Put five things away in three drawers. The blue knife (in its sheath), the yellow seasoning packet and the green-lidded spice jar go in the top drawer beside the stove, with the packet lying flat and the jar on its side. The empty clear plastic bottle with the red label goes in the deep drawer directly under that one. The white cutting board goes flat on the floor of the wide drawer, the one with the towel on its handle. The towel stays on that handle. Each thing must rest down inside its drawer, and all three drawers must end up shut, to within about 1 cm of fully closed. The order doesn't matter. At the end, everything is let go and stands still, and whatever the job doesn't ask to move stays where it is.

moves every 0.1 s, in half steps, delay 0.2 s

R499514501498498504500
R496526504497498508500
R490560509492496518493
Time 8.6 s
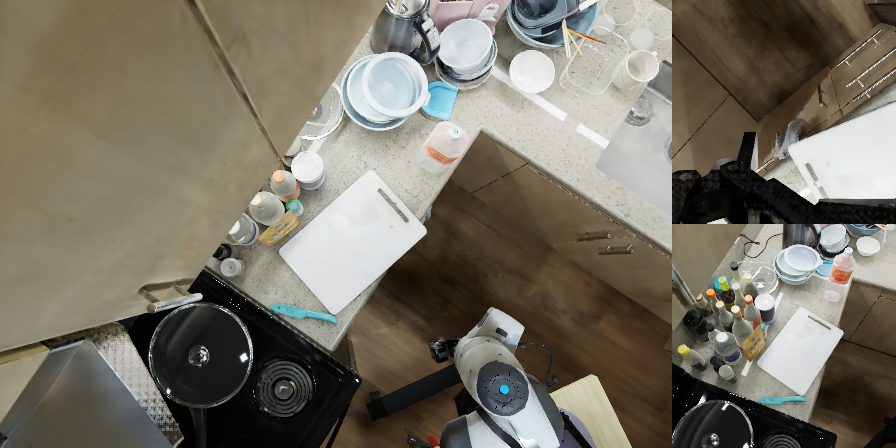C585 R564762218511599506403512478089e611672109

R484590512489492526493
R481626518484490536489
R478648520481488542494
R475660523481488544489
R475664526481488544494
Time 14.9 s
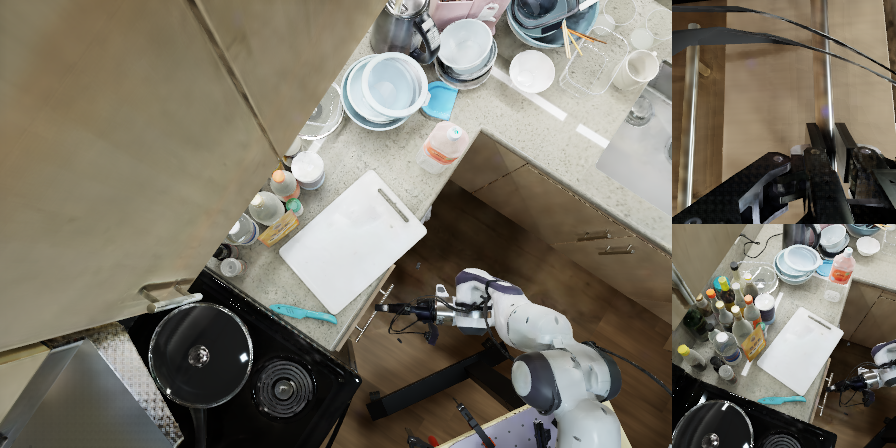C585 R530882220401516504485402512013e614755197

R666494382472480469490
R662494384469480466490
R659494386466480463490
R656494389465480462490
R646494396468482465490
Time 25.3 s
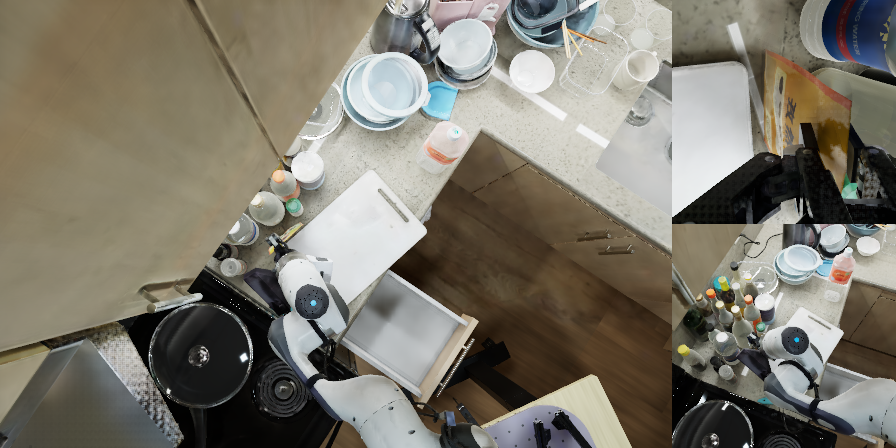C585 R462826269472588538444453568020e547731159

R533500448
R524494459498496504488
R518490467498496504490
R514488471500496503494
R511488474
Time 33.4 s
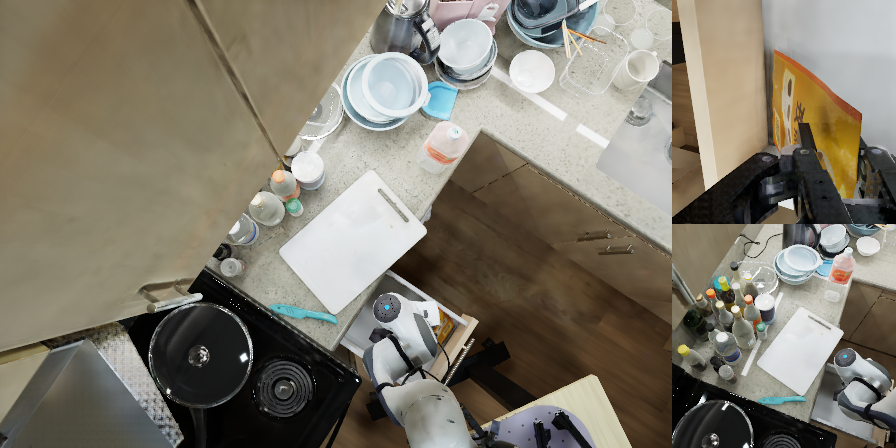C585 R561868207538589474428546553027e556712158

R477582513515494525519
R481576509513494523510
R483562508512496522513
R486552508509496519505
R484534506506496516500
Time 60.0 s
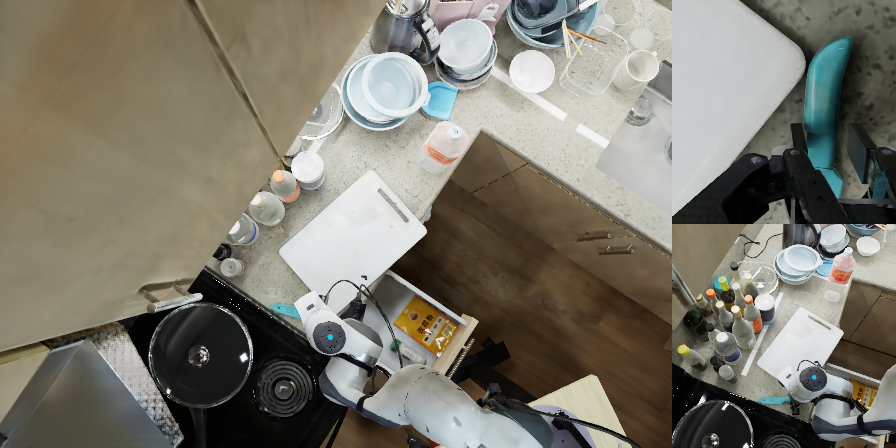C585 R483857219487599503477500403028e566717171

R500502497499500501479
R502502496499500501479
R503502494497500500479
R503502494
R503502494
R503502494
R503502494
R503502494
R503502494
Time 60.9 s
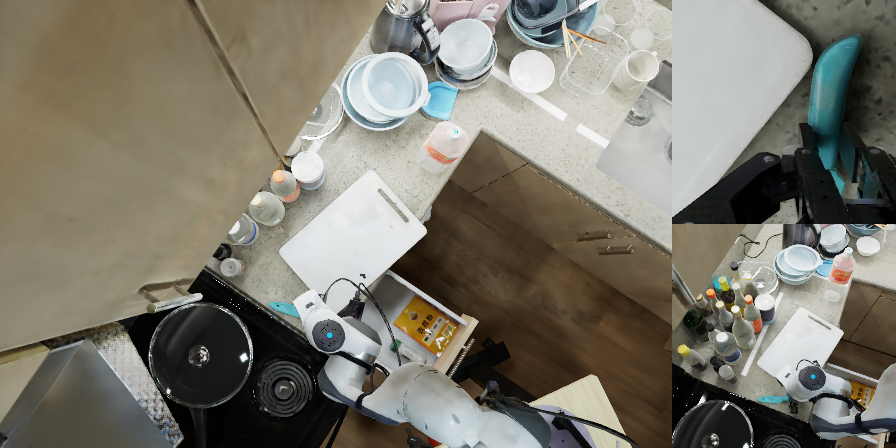C585 R482858220487599504477500403022e565718172

R503502494
R503502494
R503502494
R503502494
R503502494
R503502494
R503492494
R503482494
R512464492501500499490
R522448488
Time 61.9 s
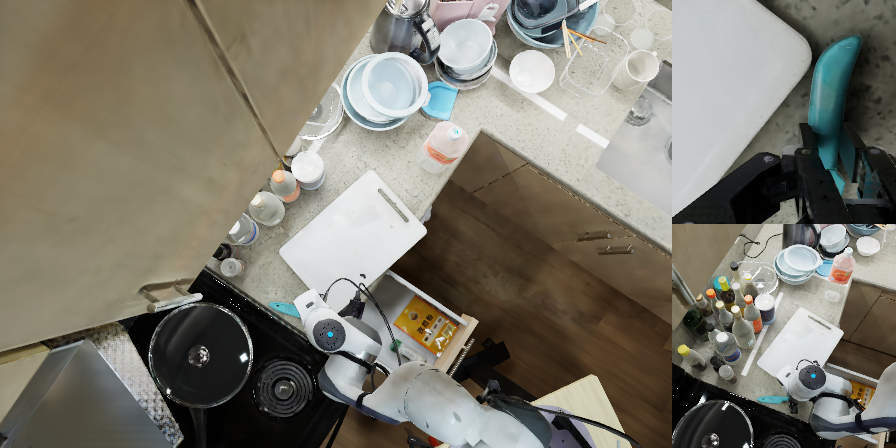C585 R482858220486599503477500403022e566718172

R553436478504506496490
R581426469507510496490
R617432453510514496490
R645442442514518495490
R666454435517522495490
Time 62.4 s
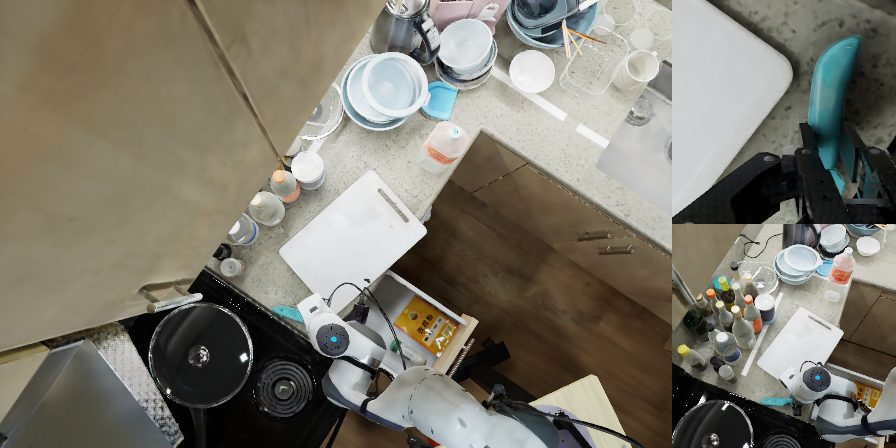C585 R486855216487599502475499403022e568713170

R674458430519522494490
R670458425517522495490
R666454423517524495490
R659452425517524498490
R655452426517524501490
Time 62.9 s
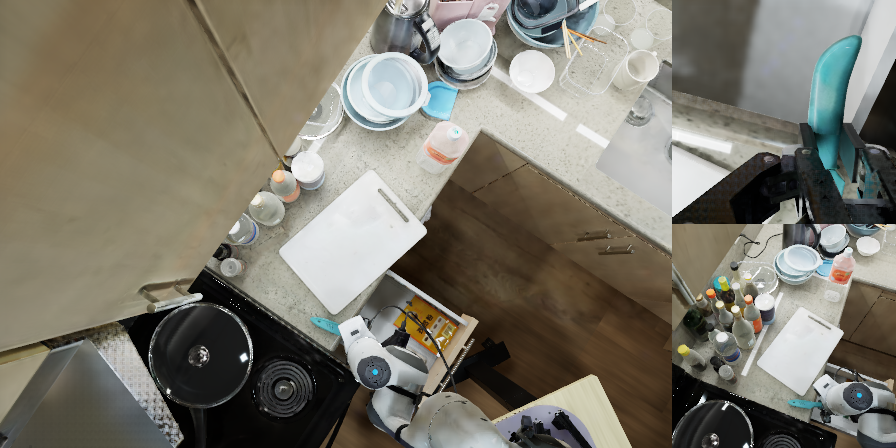C585 R514855204493599510465507407022e571700160

R649454423515524502490
R642458421515524502490
R617474433508522506490
R591492446502522509490
R549526482494520514490
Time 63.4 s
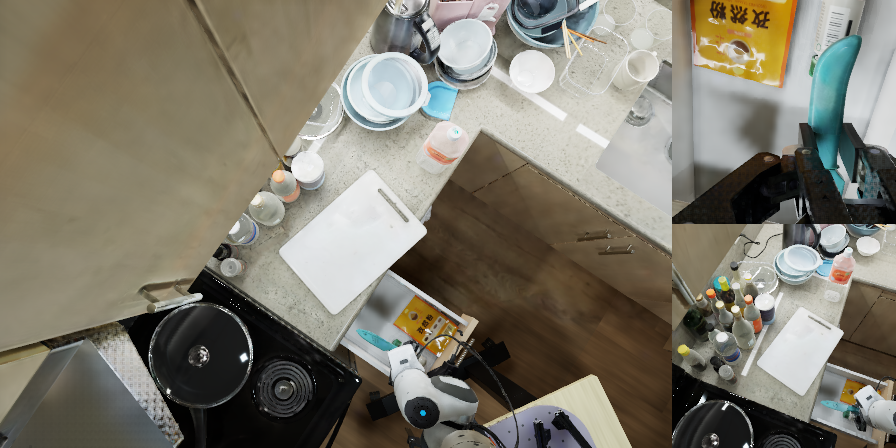C585 R544854192500598519455517413022e566693146

R519556518489518518490
R478580547486514521490
R450594567484512521490
R426588579487508518490
R412578584491506517490
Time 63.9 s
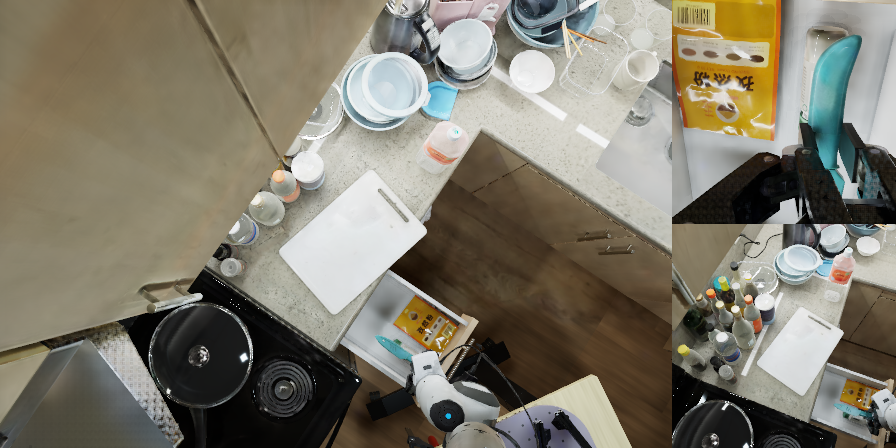C585 R553862186496599513446509416022e565699151

R407560582498504510490
R406548578501504504490
R408536571
R411530566
R422526560
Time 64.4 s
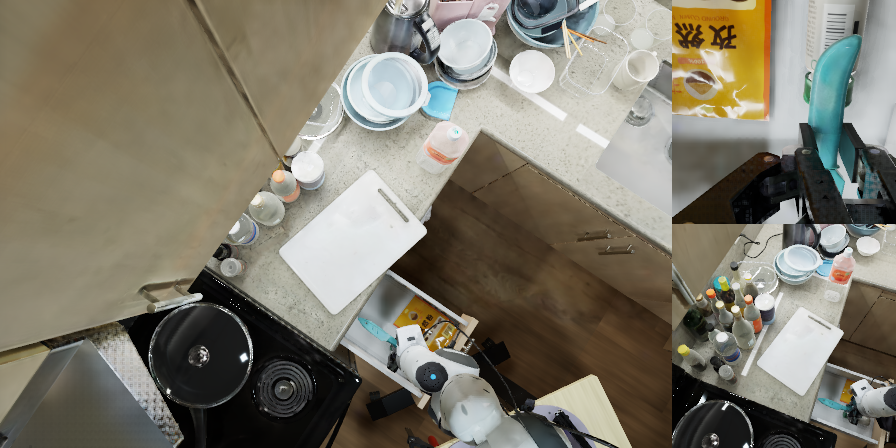C585 R540876197489599506444499417022e568712170

R435524557
R450526546
R460528539
R470532530
R479538522
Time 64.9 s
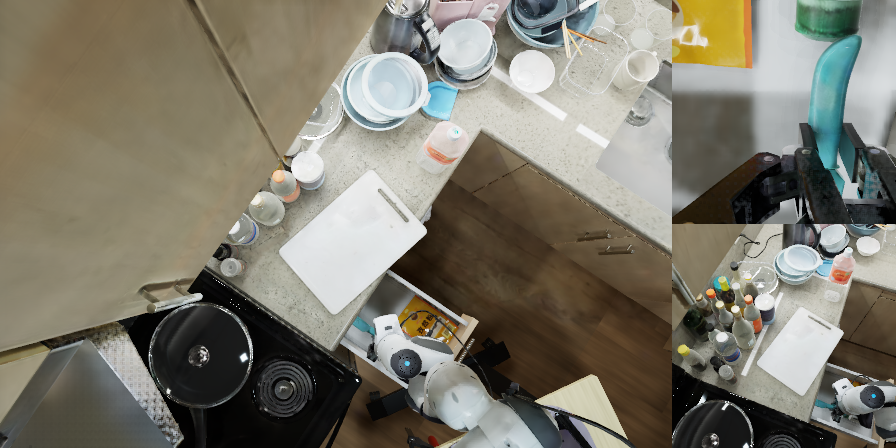C585 R528882202489599506444499417022e567719174

R485542516
R487542512
R488532514
R488520516
R489508521
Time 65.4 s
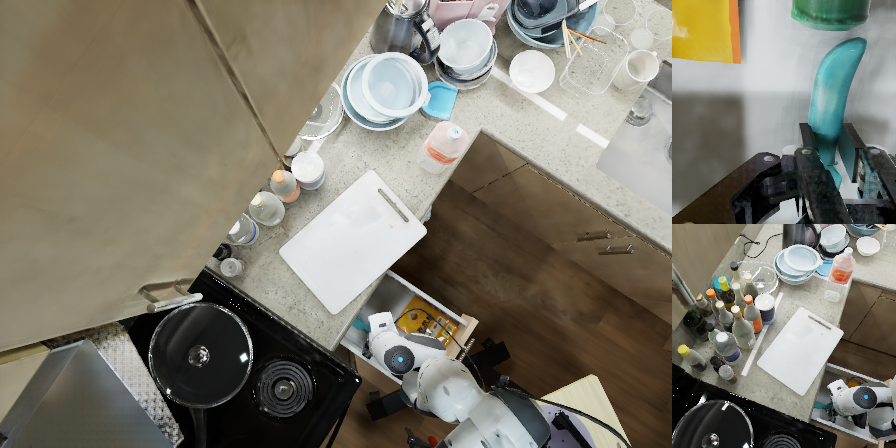C585 R525889203489599506444498417022e565726175

R491498522506504500490
R492494524506504500490
R492492524506504500490
R492490524506504500515
R492490524506504500515
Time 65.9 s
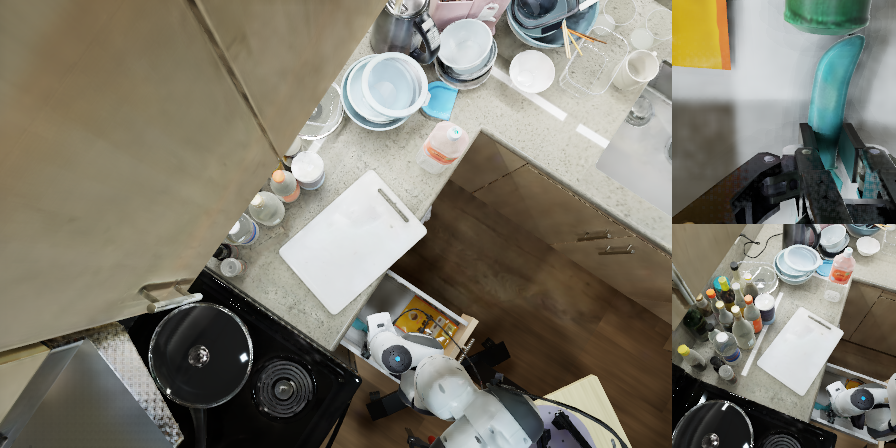C585 R524891202489599505444498417021e564729176

R495488521506502500515
R497488514504502502507
R498490507
R501492504
R503492503
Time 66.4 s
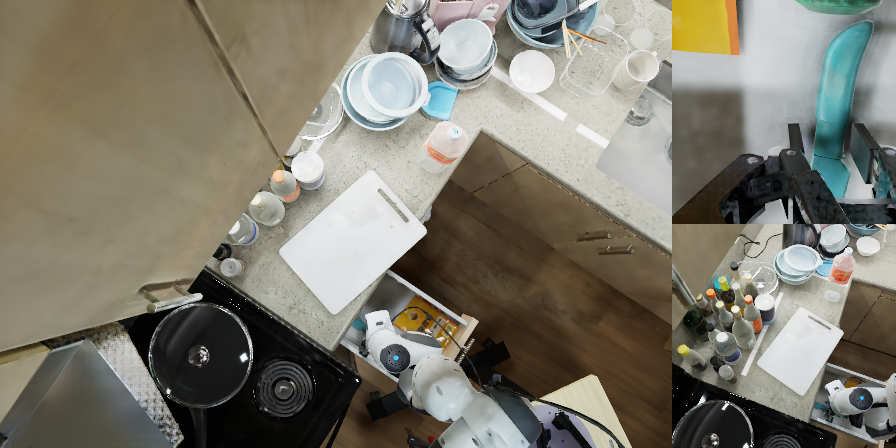C585 R523891205489599507443500418036e563729175

R503492503
R501492501
R501494499
R503494497
R503494497
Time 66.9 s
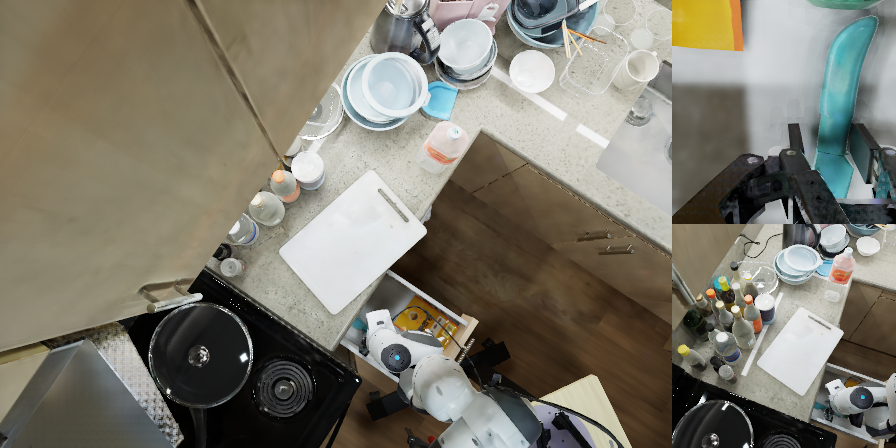C585 R523891205488599508443500418036e563729175

R503494497
R503494497
R503494497
R503494497
R503496497
R501496499
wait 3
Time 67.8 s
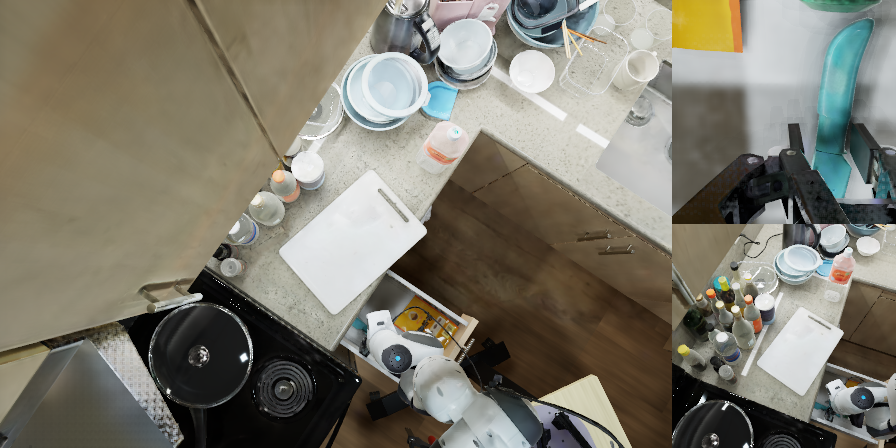C585 R523890205488599508443500418036e563728175

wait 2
R503488500500500497500
R507474502
R524442502503502486495
R541414503508504476495
R568380506515510457487
R583356502521514443490
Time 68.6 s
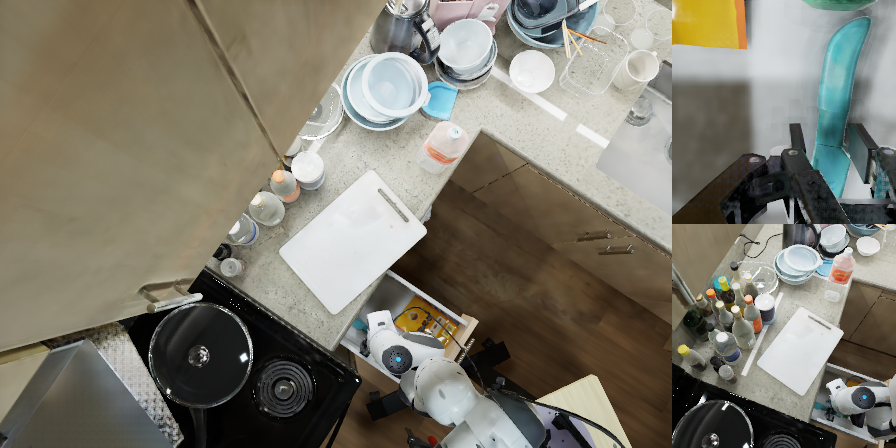C585 R524888205489599508442500418035e563726174

R595340497526518430482
R602334493529520425489
R609350492523522433485
R615372495515524445493
R626412498497532473492
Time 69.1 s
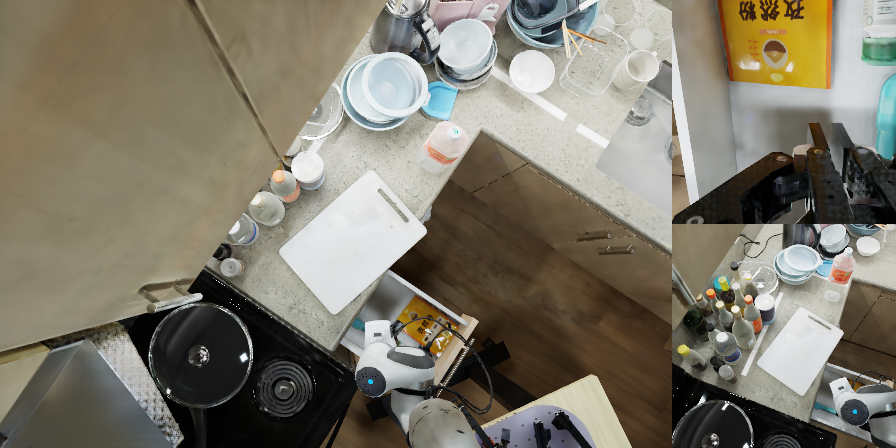C585 R540862207529593522442535426009e562703155

R633444503485538495500
R639476503468542521500
R643494502459544541500
R634504501454544556500
R629508501455544563500
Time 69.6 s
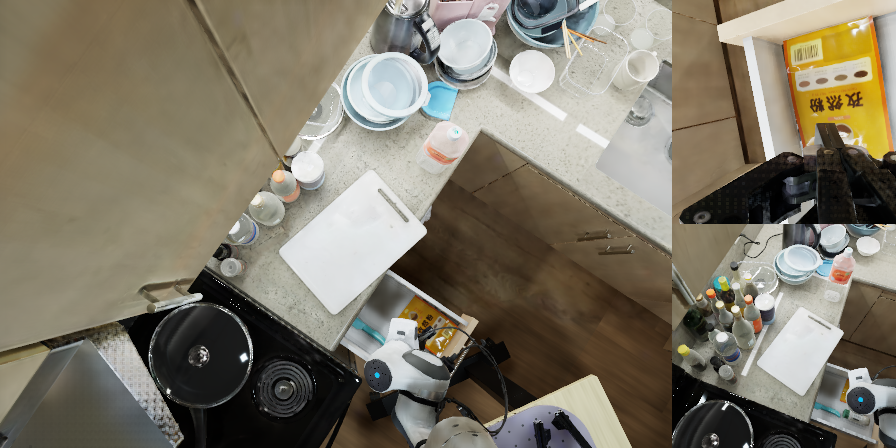C585 R560849205546588511434542438000e570693149

R622508502458544563500
R615508503461544563500
R609510503459544562500
R606512503458544563500
R596522513459544565500
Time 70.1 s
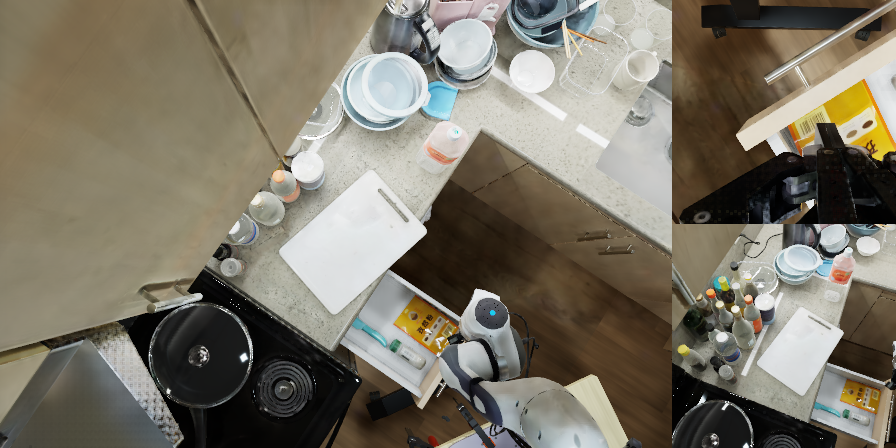C585 R590852203504595469407492463000e598690163

R590536521462546565500
R563564521476550560500
R539590521489554553500
R501618516507556543500
R470630511518558535500
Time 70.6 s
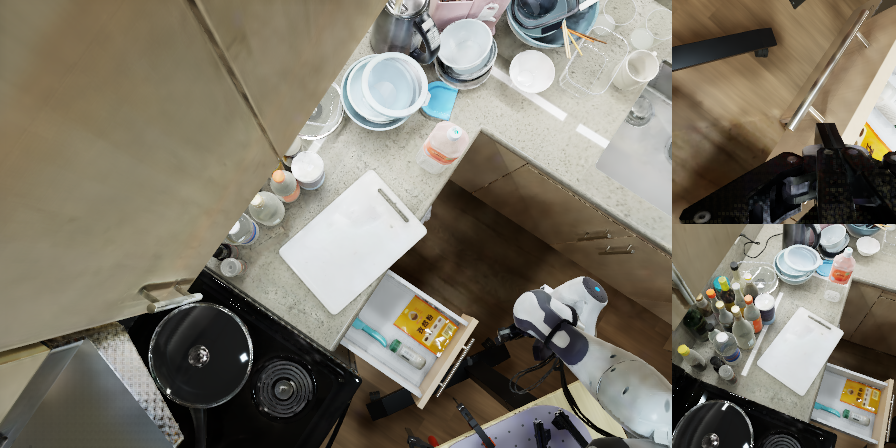C585 R611854199458580456411454501000e622697173

R452622519522550524500
R447604522522540515500
R446572533517524509500
R449544545514514506500
R448526556510508507500
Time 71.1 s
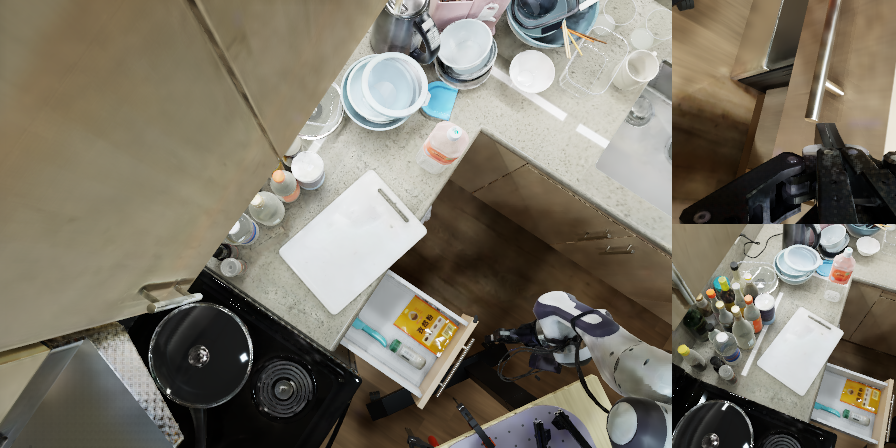C585 R608872198434573480425439524000e638711180

R446518569510506507500
R437522579511510515500
R427528583510514520500
R408534592514520530500
R391538606518524538500
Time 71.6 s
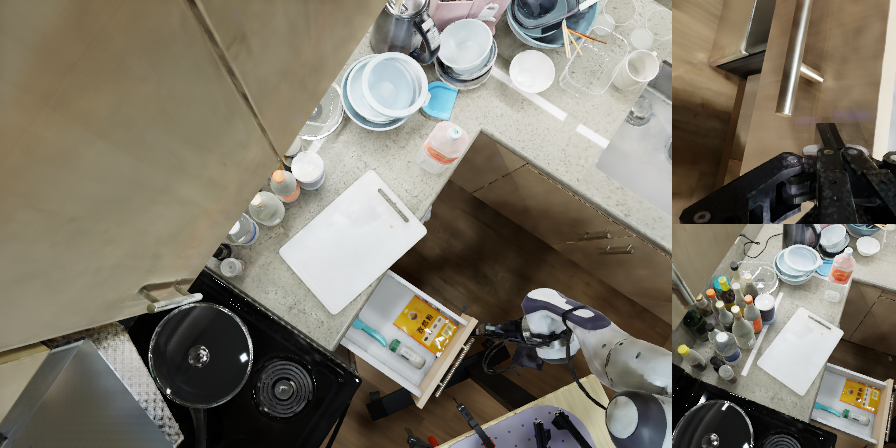C585 R597876203430570487429435527000e640717183

R375542618521524543500
R367542625522524545500
R366544629521522538500
R366544632521518532500
R366542632520516525500
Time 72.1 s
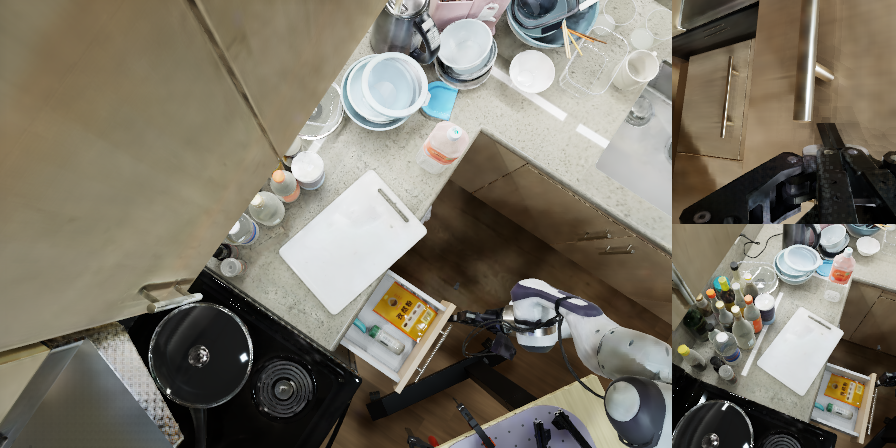C585 R579881215419558499444422530000e645730186

R370544630519514521500
R379544622516512515500
R389546616514512512500
R404542605512514510500
R418540597511516509500
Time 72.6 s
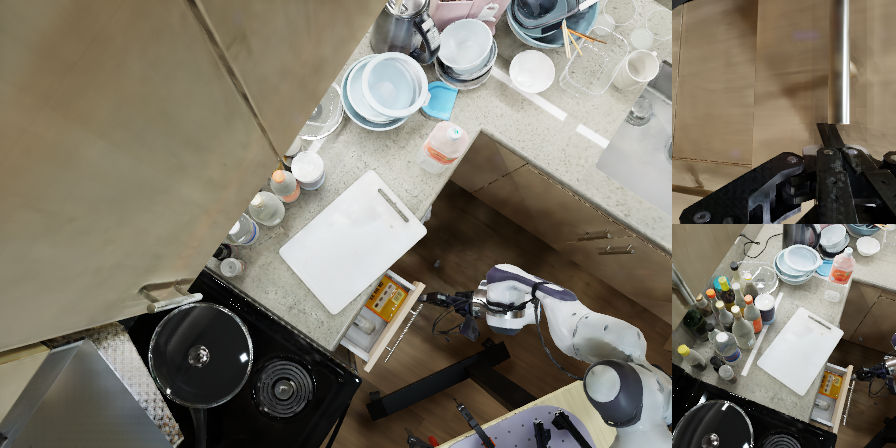C585 R557886230412547508456414526000e642747191

R428536590511516509500
R437534585511518509500
R443530583510518507500
R447526578510516507500e460564504
R453522573508514506500e457552504
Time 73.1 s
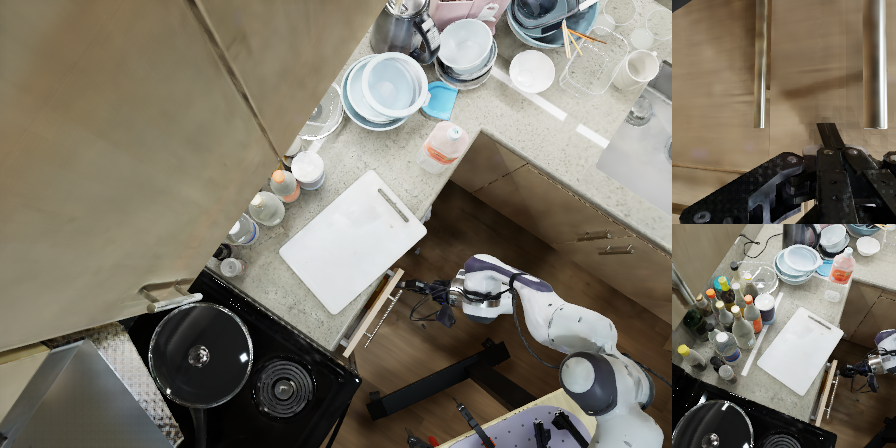C585 R543890240411543513461412525000e634758194

R457518569507512505500
R462512565507508505500
R468510560507508505500
R471508557507508505500
R472508555504508504500e462526503
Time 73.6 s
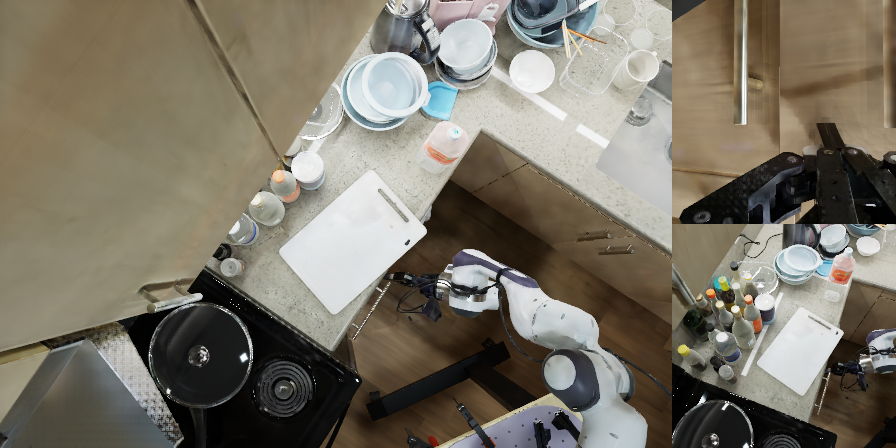C585 R534893246411542517463411525000e628763195

R474508554503508506500e459524503
R475506553503508506500
R480504549503506506500
R485504543503506506500
R493504539503506506500
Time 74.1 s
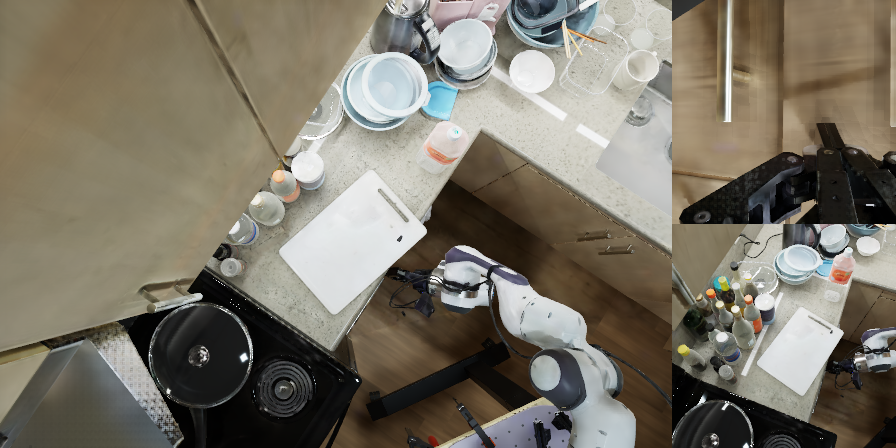C585 R530893250411542519462411524000e622764195

R497504535501506507500e486518499
R500504533501506507500e489518500
R500502533501506507500
R502502531501506504500
R500500530501506504500
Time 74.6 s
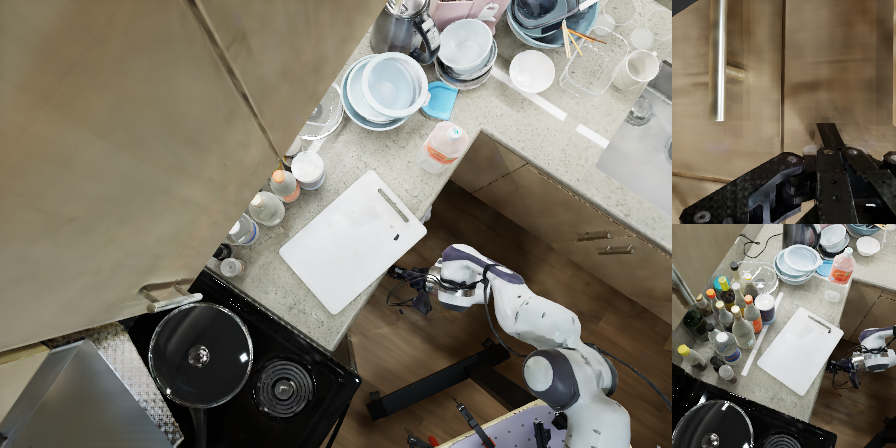C585 R528894251411542519463410524000e620764196

R499500528501504504500
R499500525501504504500
R499500520
R498502513
R498502507
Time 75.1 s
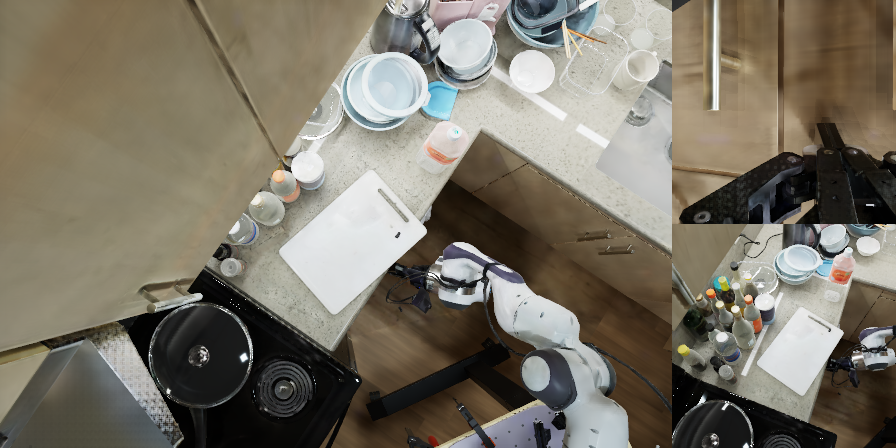C585 R529894254411541520464410524000e619765196

R497500506
R497498503
R496496501
R502496496
R509498489
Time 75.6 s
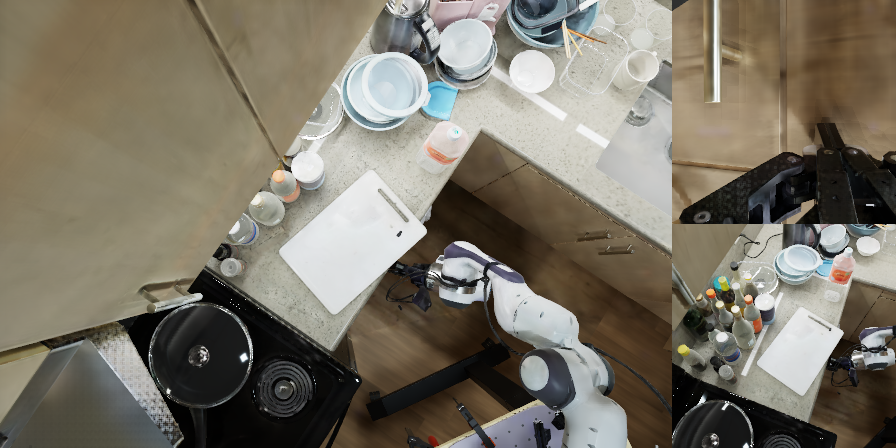C585 R529894255411540521465410525000e619766195

R524498473
R541500456
R553508427499498499514
R559514399497496497509e543466499
R541522370495494494526e531466501
R522528352491490490517
R492530352488488487534
R475532363489486485525
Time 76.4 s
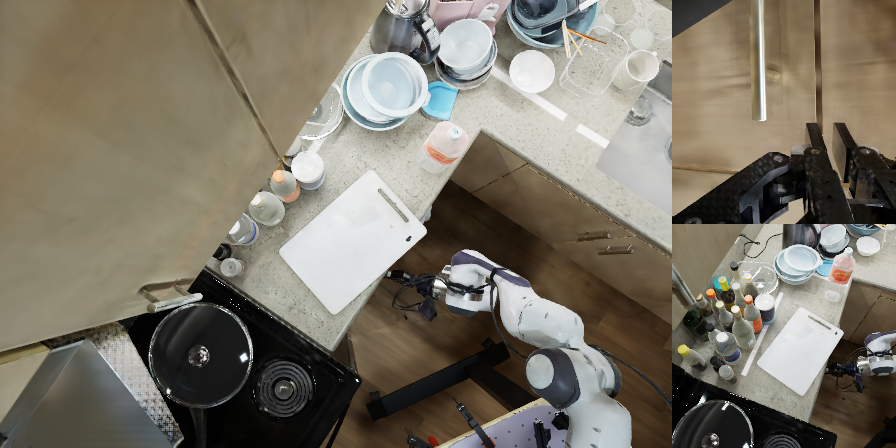C585 R534899245411541521465410527018e622766195

R462536394491488484520
R454540420495488486511e446506503
R453540448498492489500e441512500
R456540470500494489500
R462538486502494490500
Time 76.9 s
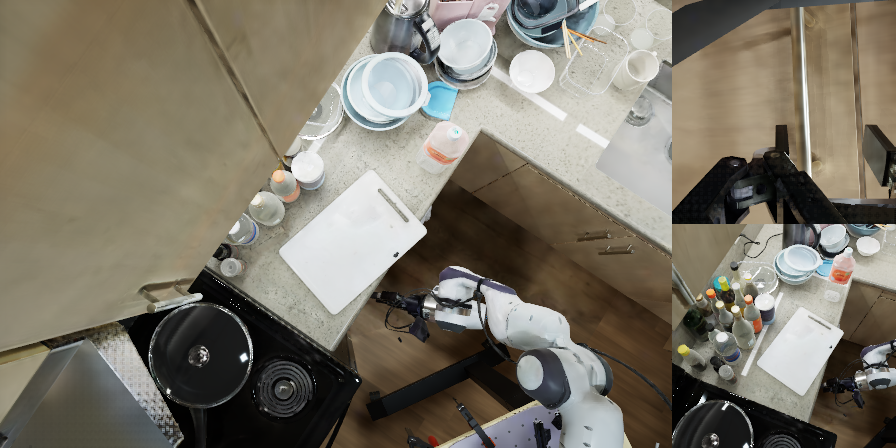C585 R526905228412545515461414532052e617768195

R469538490502496490500
R480536494500498492500
R485534492498498491500e459514494
R493528490498500491500e462506494
R496524487498498491500
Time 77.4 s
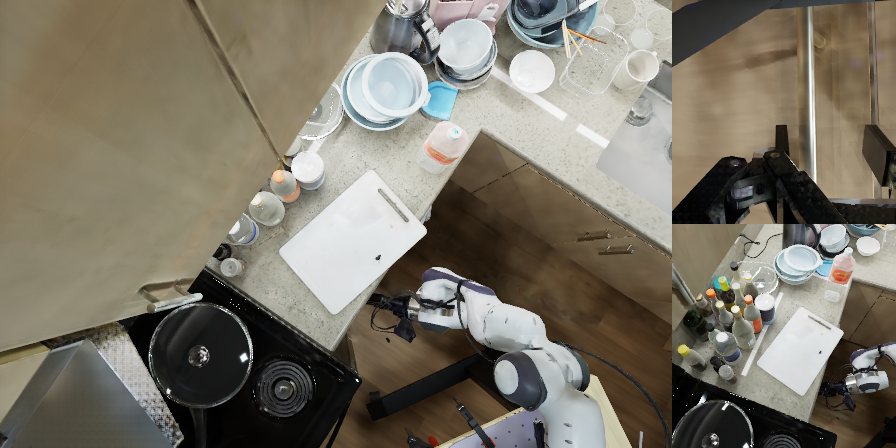C585 R516910227412546513459414530052e607772194

R502514485497498494500
R508510485
R510504488
R510502491
R512502489
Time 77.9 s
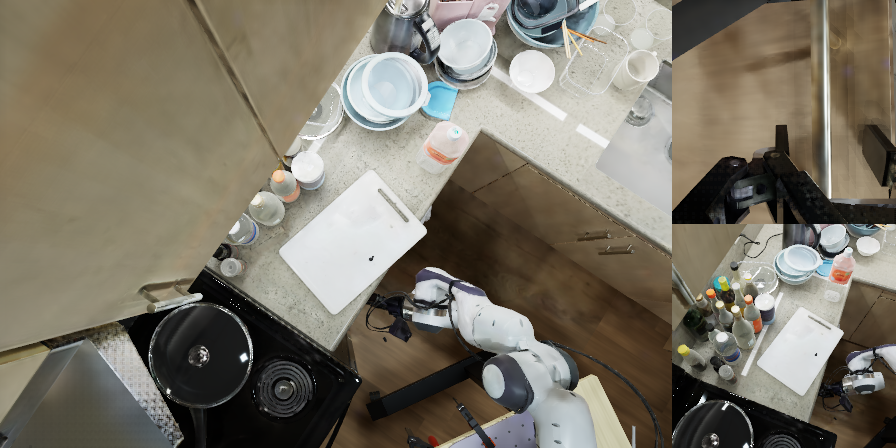C585 R514913227413548513457415530052e602773194

R512502489
R509502489
R509502489
R508500488
R506500489
R505498490
R503496494
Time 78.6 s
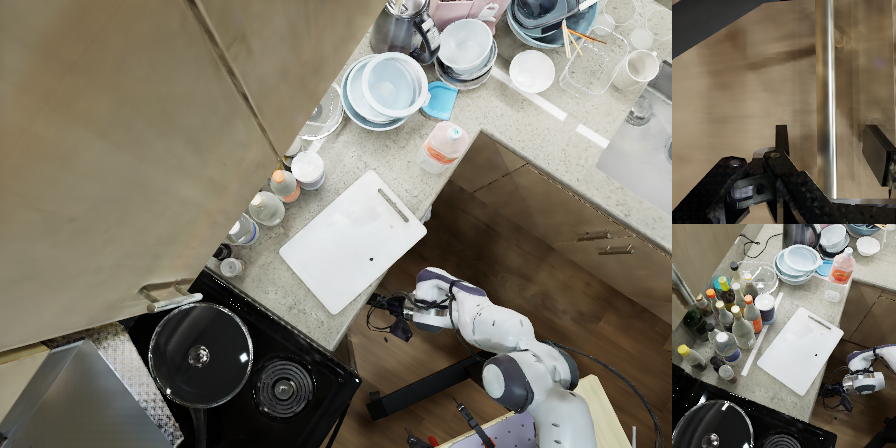C585 R515913227414549513457415531052e602773194

R503496497
R503494500
R503494500
R501494501
R501494501
R500496500
hold
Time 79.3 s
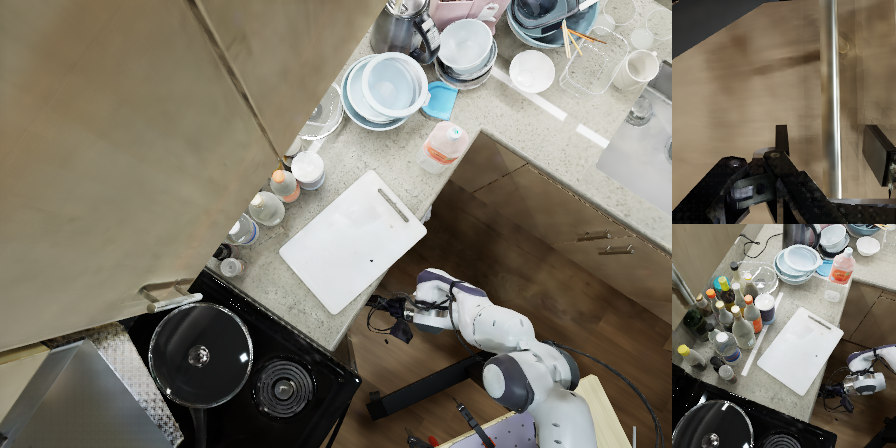C585 R515914226414549513457415531052e603773194

hold
hold
hold
R500500500501498499460
R500500500501498499460
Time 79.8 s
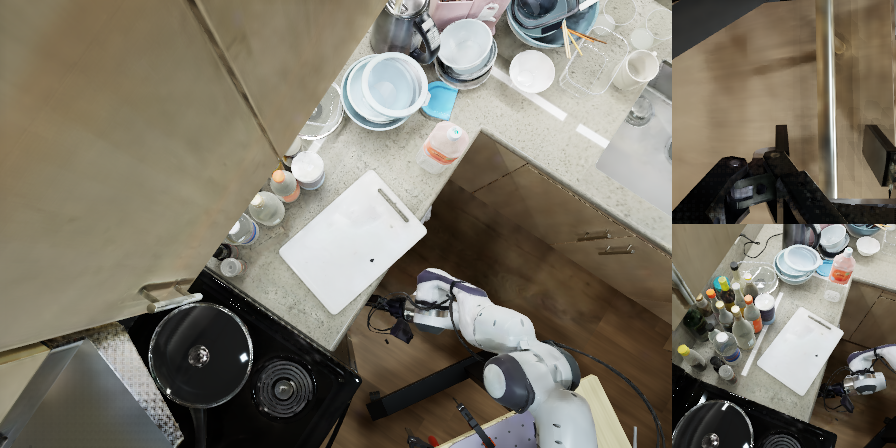C585 R515913226414549512457416531052e603773194

R500500500501500499460
R500502500501500499463
R500502500500500500472
R500502500500500500482
R500504500500500500488
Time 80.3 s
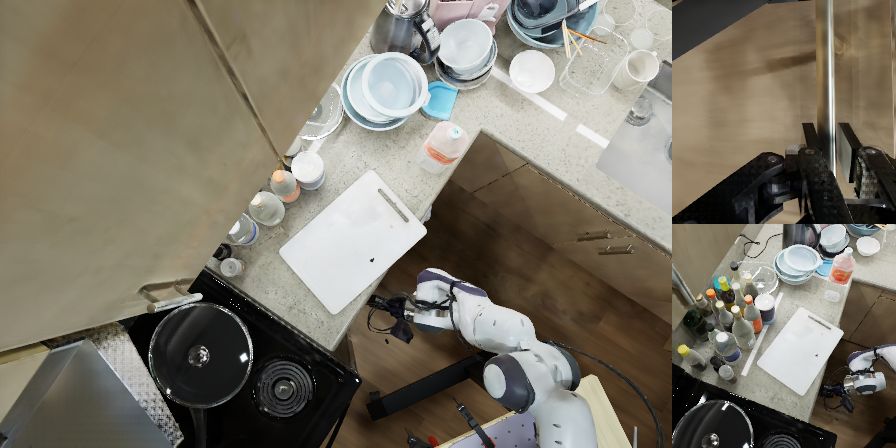C585 R515913226414549512456415531015e603772194

R500504500500500500488
R500502500500500500488
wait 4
R510502493
R522502485499498499490
R548500467494496497490
R574500448492494494490e521462511
R609498424488490492490e532446514
R636496405483488491490
R653496392481486488490
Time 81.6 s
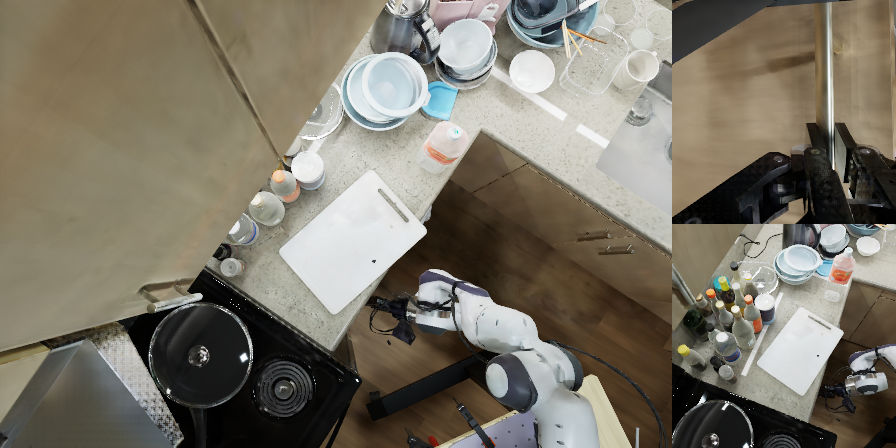C585 R518913224414550511456416531013e605771194

R662494387478486488490
R662494387478488488490
R660492388475488488490
R655492390475488488490
R650492395475488488490
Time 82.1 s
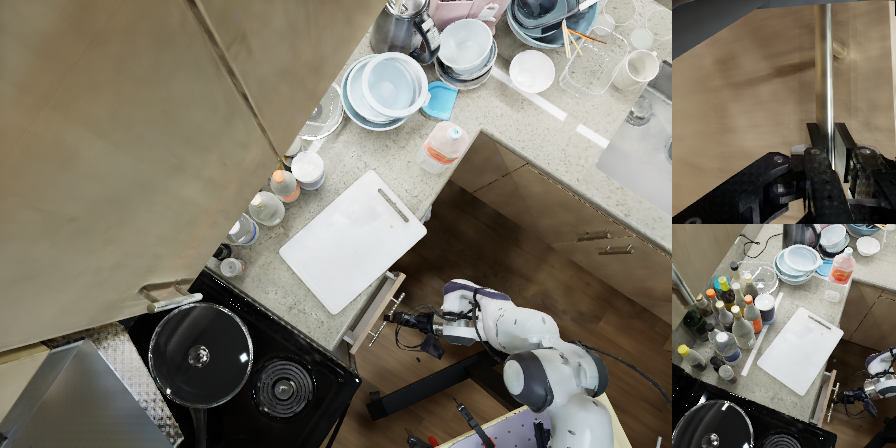C585 R538912210416554503450420534013e612763196

R644492397475488488490
R640492401475490488490
R630492408476490489490
R620492414478492491490
R604492427483494494490
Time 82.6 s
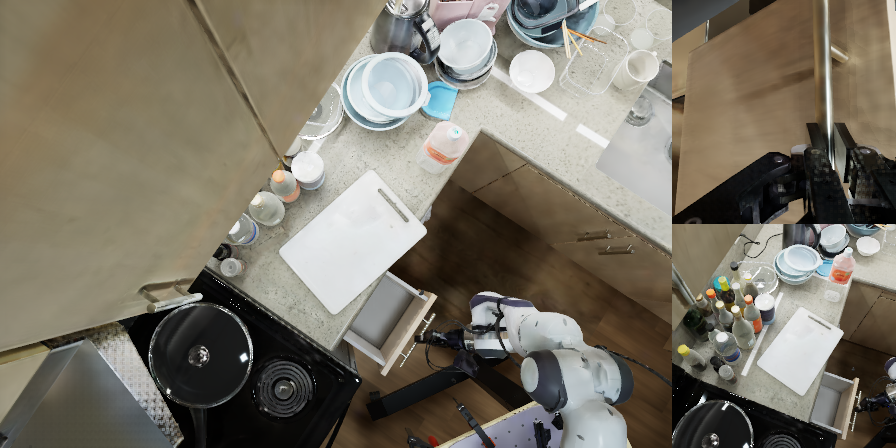C585 R565912191420559490442429539013e620756196

R590494436487496495490
R575494445490498498490
R566494453493498498490
R555494460
R548494464
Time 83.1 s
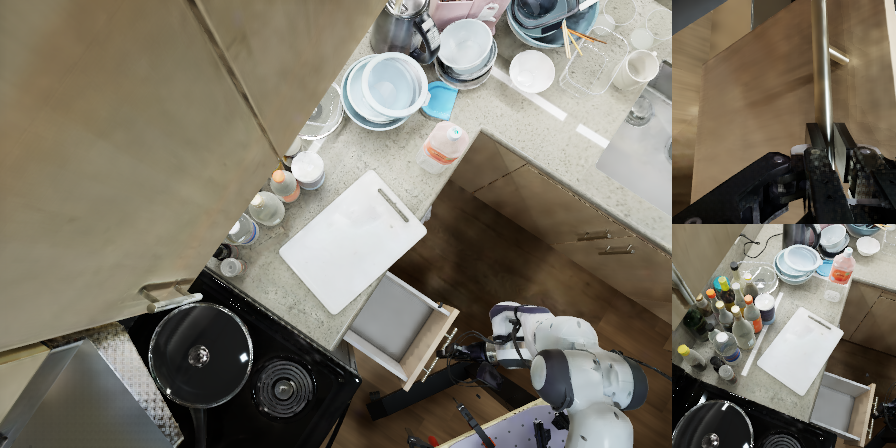C585 R581912180423561484438434542013e624754196

R542494469
R538494470
R532494476
R529494479
R523494481
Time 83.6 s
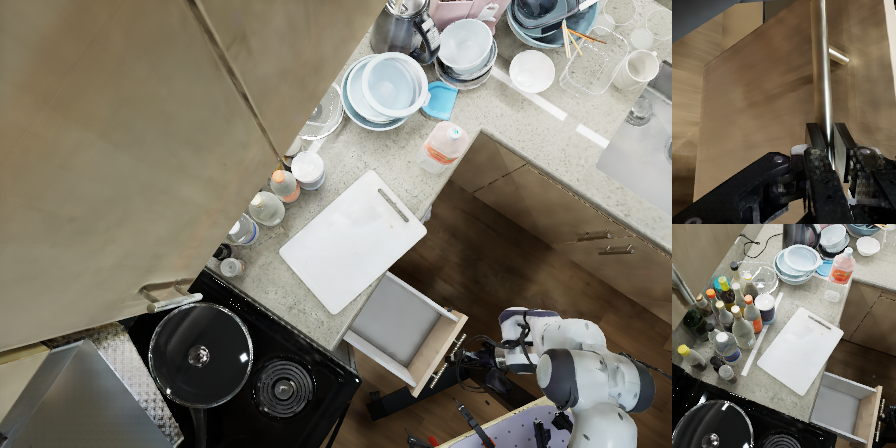C585 R587912175423562483438434543013e627754195

R523494481
R523494481
R523494481
R523494481
R523494481
R523494481
R523494481
R523492481499498501522
R523492481499498501522
R533484486499496501521
R534476499500498503511
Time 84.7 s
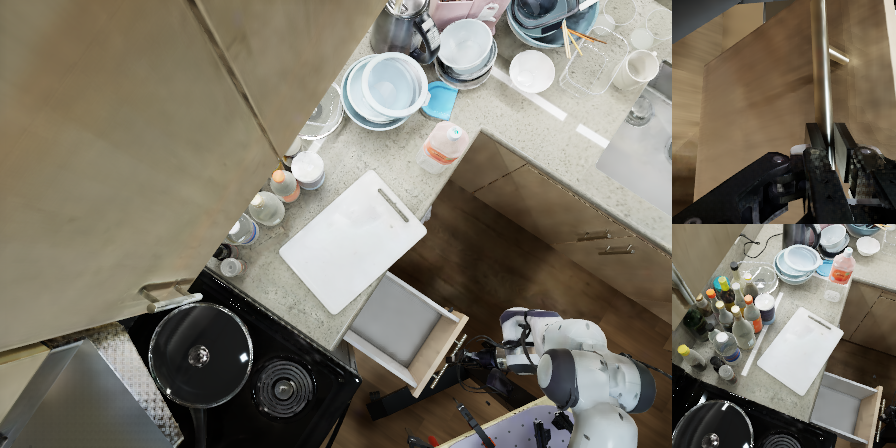C585 R588912174423562483438435543018e627754195

R540458529504494502500
R543442556510492502500
R540420594517486504500
R537406620522480504500
R528400640525482504500
